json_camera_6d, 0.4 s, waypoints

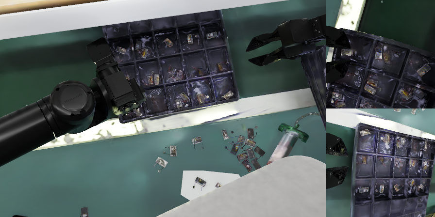R 241 -148 805, -52 13 84, -25 -97 -1, 20. L -82 -14 828, 4 9 99, 89 -46 0, 20. Camera 861, 0 -34 -94
{"right": {"position": [0.241, -0.148, 0.805], "rotation": [-0.813, 0.217, -0.540, -0.251, -0.968, -0.011], "gripper": 0.020}, "left": {"position": [-0.082, -0.014, 0.828], "rotation": [-0.459, -0.883, 0.103, 0.888, -0.461, 0.004], "gripper": 0.020}}

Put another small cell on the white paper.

{"right": {"position": [0.241, -0.148, 0.805], "rotation": [-0.813, 0.218, -0.540, -0.252, -0.968, -0.011], "gripper": 0.019}, "left": {"position": [-0.081, -0.004, 0.836], "rotation": [-0.416, -0.902, 0.112, 0.909, -0.418, 0.009], "gripper": 0.019}}
